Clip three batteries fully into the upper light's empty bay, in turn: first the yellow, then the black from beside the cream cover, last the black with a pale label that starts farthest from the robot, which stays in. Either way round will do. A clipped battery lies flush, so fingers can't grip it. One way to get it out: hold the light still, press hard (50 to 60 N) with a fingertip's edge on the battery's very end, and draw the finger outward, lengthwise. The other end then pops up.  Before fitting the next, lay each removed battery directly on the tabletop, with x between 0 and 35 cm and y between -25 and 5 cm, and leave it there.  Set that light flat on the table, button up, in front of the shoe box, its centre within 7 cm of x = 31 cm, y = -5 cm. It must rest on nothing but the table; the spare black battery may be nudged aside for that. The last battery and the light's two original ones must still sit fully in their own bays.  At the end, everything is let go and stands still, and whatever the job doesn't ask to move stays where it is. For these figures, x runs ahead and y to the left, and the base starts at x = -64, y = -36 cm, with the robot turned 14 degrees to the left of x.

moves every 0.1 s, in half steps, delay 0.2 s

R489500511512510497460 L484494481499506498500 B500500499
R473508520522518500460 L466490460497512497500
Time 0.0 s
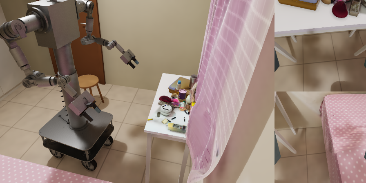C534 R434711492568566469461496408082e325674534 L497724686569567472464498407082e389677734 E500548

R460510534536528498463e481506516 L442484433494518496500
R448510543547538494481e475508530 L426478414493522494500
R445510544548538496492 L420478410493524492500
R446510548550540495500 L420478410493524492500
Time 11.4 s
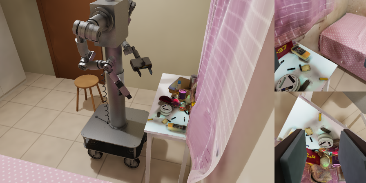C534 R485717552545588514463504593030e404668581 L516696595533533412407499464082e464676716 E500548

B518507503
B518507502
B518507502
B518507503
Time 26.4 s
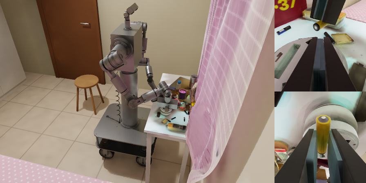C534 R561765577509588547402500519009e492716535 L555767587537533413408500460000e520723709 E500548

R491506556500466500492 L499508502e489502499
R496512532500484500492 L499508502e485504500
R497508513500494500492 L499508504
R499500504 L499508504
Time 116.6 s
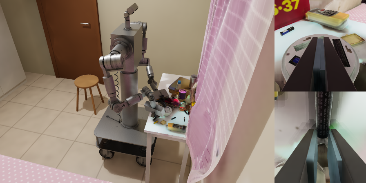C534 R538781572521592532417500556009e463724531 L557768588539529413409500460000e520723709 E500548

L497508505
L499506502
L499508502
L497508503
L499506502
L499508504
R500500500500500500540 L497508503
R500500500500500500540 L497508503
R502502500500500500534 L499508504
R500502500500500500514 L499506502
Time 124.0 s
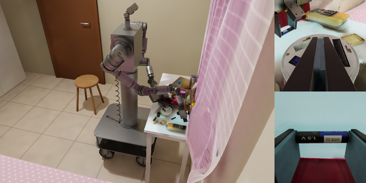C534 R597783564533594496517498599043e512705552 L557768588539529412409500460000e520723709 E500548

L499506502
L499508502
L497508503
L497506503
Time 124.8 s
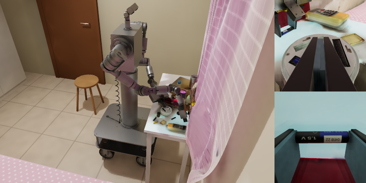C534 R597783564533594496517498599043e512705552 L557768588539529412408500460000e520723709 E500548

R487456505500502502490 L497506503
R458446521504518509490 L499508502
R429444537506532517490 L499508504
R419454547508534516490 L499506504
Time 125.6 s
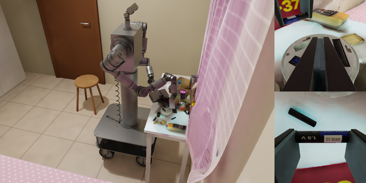C534 R575767574514599495546498589043e507709554 L557768588539529412408500460000e520723709 E500548

R477512516503508503490 L497506503
R491508504e501500487 L497508503
R498504500e507496486 L499508504
R501500496 L499508502
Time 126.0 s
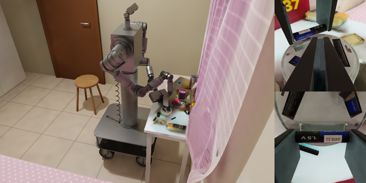C534 R565769580507600496556499583043e504711558 L557768588539529413409500460000e520723709 E500548

L499508502
L499506502
L497506503
L497508505
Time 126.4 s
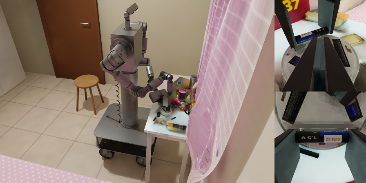C534 R565769580507600496556499583043e504711556 L557768588539529412408500460000e520723709 E500548

L499508504
L499508502
R502504500 L497508503
R502506500498498499490 L497508505
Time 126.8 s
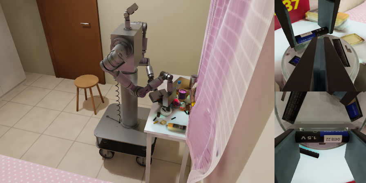C534 R565769580507600496556499583043e504711556 L557768588539529412408500460000e520723709 E500548

R502506500 L499508504
R502506501e509494485 L499508502
R502506501498500499490e512492481 L497508503
R503502495 L499506502
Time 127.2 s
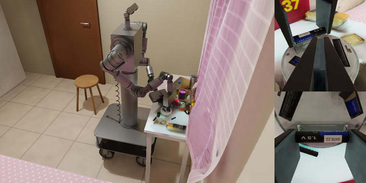C534 R565770580508600496556499583043e505711556 L557768588539529412408500460000e520723709 E500548

L499508504
L499508504
L499506502
L497508503
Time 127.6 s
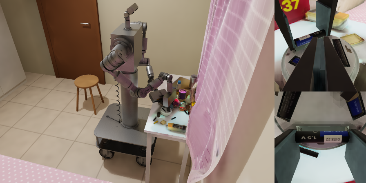C534 R566770580509599494555500583043e506710554 L557768588539529412408500460000e520723709 E500548

L497508503
L499508502
L499508504
L497506505
L497506503
L499508502
L499508502
L497508503
L499508504
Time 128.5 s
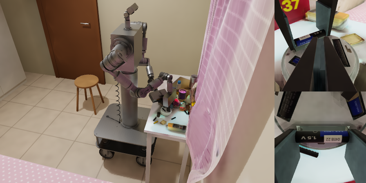C534 R566770580509599494555500583043e506710554 L557768588539529413408500460000e520723709 E500548

R500500500500500500514 L499508504
R500500500500500500510 L497508503
R500502500500500500505 L499508502
L499506502
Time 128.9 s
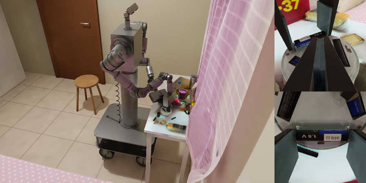C534 R566770580509599494555500583051e506710554 L557768588539529412408500460000e520723709 E500548

L497506503
L499508504
L499508504
R500490502499500496500 L497508503
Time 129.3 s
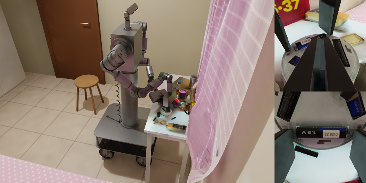C534 R566770580509599494555500583053e506710554 L557768588539529413408500460000e520723709 E500548

R500480502496500493500 L497508503
R502490500490500486500 L499508502
R504500499486498479500e479514489 L499508504
R500504500493498487500e488508486 L499506504
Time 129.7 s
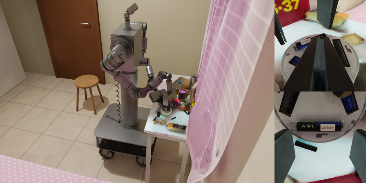C534 R566767580514599491556500583053e505711553 L557768588539529413409500460000e520723709 E500548

L499508502
L497508503
L497506503
L499508502
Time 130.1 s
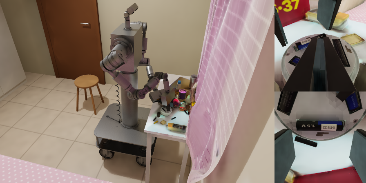C534 R566768580521597487555499584053e503712552 L557768588539529412408500460000e520723709 E500548

L499508504
L497506505
L497508503
L499508502
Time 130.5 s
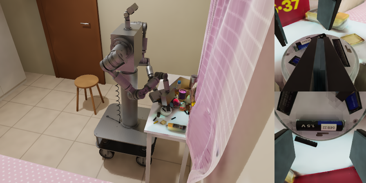C534 R566768580521597487555499584053e503712552 L557768588539529412408500460000e520723709 E500548

L499508502
L499508502
L499508502
L497506505
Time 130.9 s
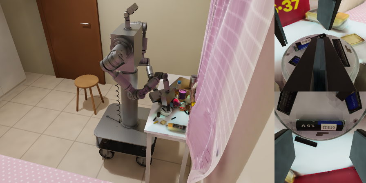C534 R566768580521597487555499584053e503712552 L557768588539529412409500460000e520723709 E500548

L497506505
L499508502
L499508502
L497508503
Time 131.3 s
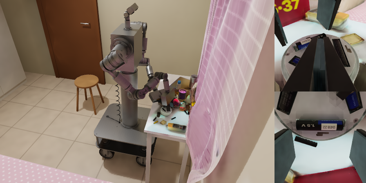C534 R566768580521597487555499584053e503712552 L557768588539529413408500460000e520723709 E500548

L499508502
R500500500500500500460 L499506502
R500500500500500500460 L497506505
R500500500500500500464 L497508505
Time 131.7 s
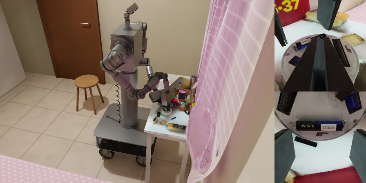C534 R566768580521597487555499584045e503712552 L557768588539529412408500460000e520723709 E500548

R500500500500500500481 L499508502
L499508502
L499508502
L499508502
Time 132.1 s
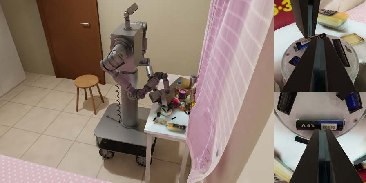C534 R566768580521597487555499584000e503712552 L557768588539529413408500460000e520723709 E500548

L497508505
L497508505
L499506502
R499508496 L499506502
R497514495498502500500 L497508505
R499512496 L499508502
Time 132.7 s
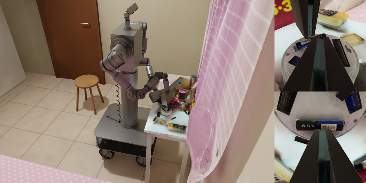C534 R567768580521597487555499584000e503712552 L557768588539529412408500460000e520723709 E500548

R500508500 L499508502
R500506498e507496486 L499506504
R500508498e508494483 L497508503
R501508496 L497508503
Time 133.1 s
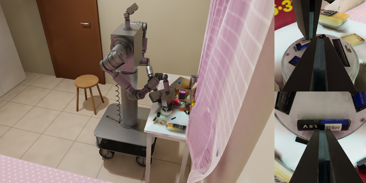C534 R566770579521597486556500583000e502713552 L557768588539529412408500460000e520723709 E500548

R500506500 L499506502
R500504500 L499508504
L497508503
R500494500 L497508503
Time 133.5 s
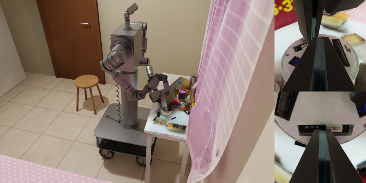C534 R566771579521597486555500583000e503712550 L557768588539529413409500460000e520723709 E500548

R500486498 L497508503
R500484498 L497508503
R497486497 L499506502
R498494499e507494486 L499506502
Re507494488 L497508503
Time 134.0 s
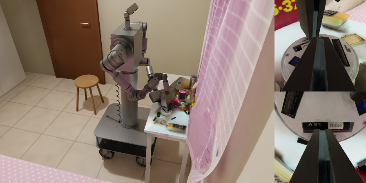C534 R566769579521597486556500583000e503712550 L557768588539529413409500460000e520723709 E500548

L497508503
L497508503
L497508505
L499508504
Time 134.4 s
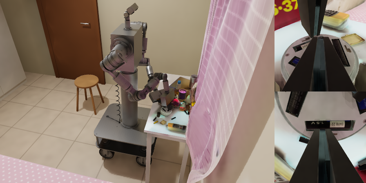C534 R565768578520597486556500583000e504711548 L557768588539529413409500460000e520723709 E500548

L499508502
L497506503
R499486496507502496540 L498500500
R496474491516502492540 L500494498
R488484478536506479528 L501486496
R478498469551512466509 L502478493
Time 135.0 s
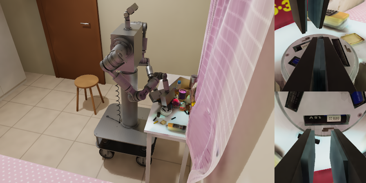C534 R566766578523597490556495583023e501712544 L557768588538530413408500460000e519723709 E500548

R459504475556512468500 L501478498
R449504492556512468500 L500482500
R446504497554512468500e312520475 L509492502502500501500
R442506500554510470500e321500491 L519498501505502503500
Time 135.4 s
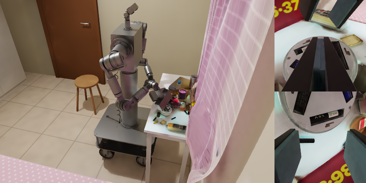C534 R561763576547585525554450567041e475720528 L557765588538532413408501460000e514724709 E500548

R447508501553512472500 L532498502507504502500
R452508498547510474500 L542496504509504502500
R478514503525506485500 L545496505507502504500
R502522508506502499500 L540496504507502504500
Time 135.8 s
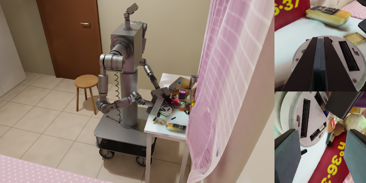C534 R552761576569553550540415534041e442720524 L561765588534537414407501463000e512724707 E500548

R508508508 L523502502
L510506499
L502506500
hold
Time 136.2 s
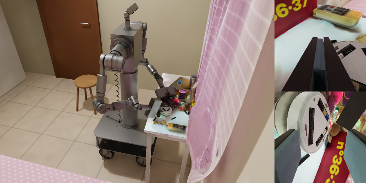C534 R550764577572546552538411527041e438719522 L568764589533541415407500464000e516722705 E500548

hold
hold
L502506501
L504510501
L502510501
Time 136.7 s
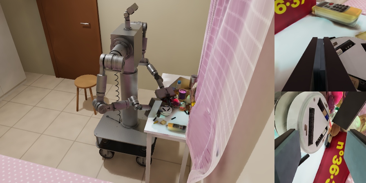C534 R550764577572546552538411527041e438719522 L568766589532541415407500464000e517722706 E500548

L502510501
L500510502
L501510504
L501510506
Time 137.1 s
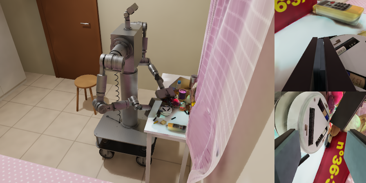C534 R550764577572546552538411527041e438719522 L569767589533541415407500464000e521722707 E500548

L503508505
L503506505
L503508505
L505508505
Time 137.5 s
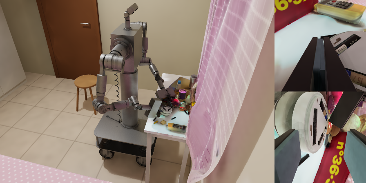C534 R550764577572546552538411527041e438719522 L569768590533540415407500464000e524722708 E500548

L504508507
L503506505
L501506504
L500504502
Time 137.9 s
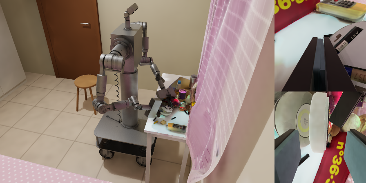C534 R550764577572546552538411527041e438719522 L571769591533540415407500464000e527721709 E500548

hold
hold
hold
hold
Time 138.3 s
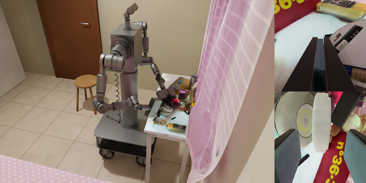C534 R550764577572546552538411527041e438719522 L571769591533540415407500464000e528721710 E500548

R500500502
R503502503
R503504503
R503504505
R505502505
R505502503
R503504503
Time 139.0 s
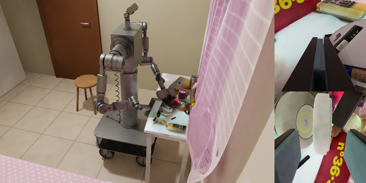C534 R551765578572546552538411526041e439719522 L571769591533540415407500464000e528721710 E500548

R503502505
R503502505
R503504503
R505504503
